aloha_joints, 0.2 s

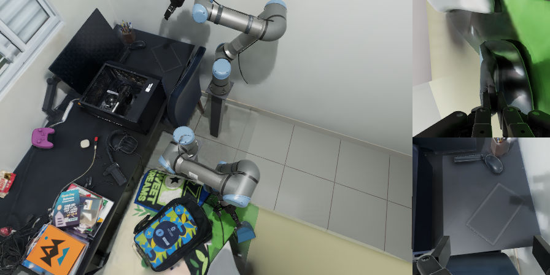R joints -72 -54 -112 -76 81 15, 377 -318 627, 50 -1 -87, 0 -100 1, 87. L joints 87 -163 -129 77 65 113, -501 533 70, -72 46 -52, 36 -40 -85, 10. Camera -317 621 1548, 16 -33 -93, -90 -44 0
[1.510, -2.850, -2.246, 1.349, 1.131, 1.978, 0.11, -1.255, -0.935, -1.949, -1.326, 1.414, 0.261, 1.00]

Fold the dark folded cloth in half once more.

[1.510, -2.850, -2.246, 1.350, 1.131, 1.978, 0.00, -1.255, -0.935, -1.949, -1.326, 1.414, 0.261, 1.00]
